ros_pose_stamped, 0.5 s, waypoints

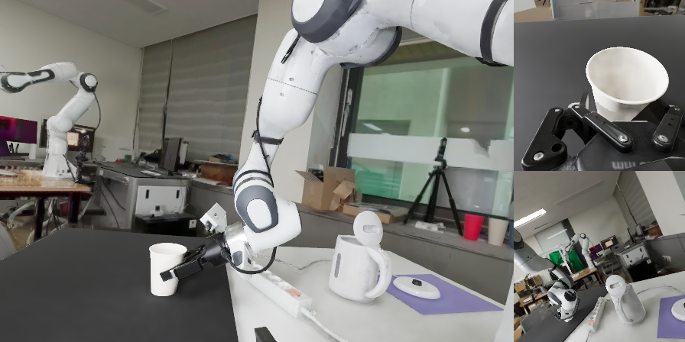R 570 345 63, 29 82 -50, 94 -33 1, 88. Camera -153 379 357, 95 -30 -4, -29 -95 13
pose: {position: {x: 0.5699, y: 0.3455, z: 0.0627}, orientation: {x: -0.705, y: -0.502, z: -0.410, w: 0.287}}
gripper: {position: 0.0884}

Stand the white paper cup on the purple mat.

pose: {position: {x: 0.5709, y: 0.3456, z: 0.0616}, orientation: {x: -0.709, y: -0.502, z: -0.401, w: 0.289}}
